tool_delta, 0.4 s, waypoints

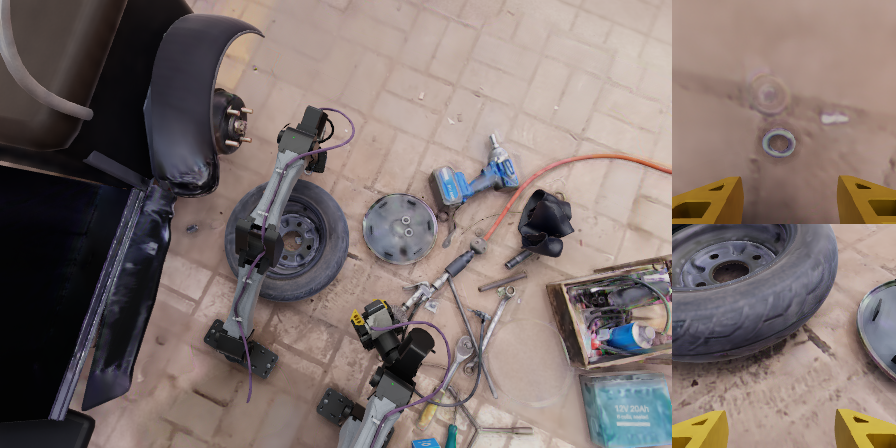R 57 1143 31, -42 48 77, 88 2 47, 42. L -90 1223 434, 3 98 17, 98 1 -21, 36. Camera 1295, -1 98 21, 100 1 0

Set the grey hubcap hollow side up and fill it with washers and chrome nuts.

R500500500500500500501 L497497507498497501501
